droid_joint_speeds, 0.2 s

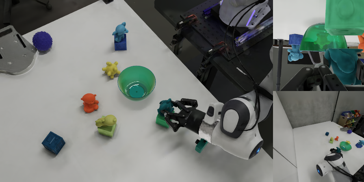R joints 66 62 -26 -102 -33 113 146, 484 152 101, 21 -90 -38, 97 24 -3, 43. Camera 858 491 1042, -29 -42 -86, -82 58 0

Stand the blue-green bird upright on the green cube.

[-0.03, 0.04, 0.03, 0.07, 0.10, -0.02, 0.00, 0.96]
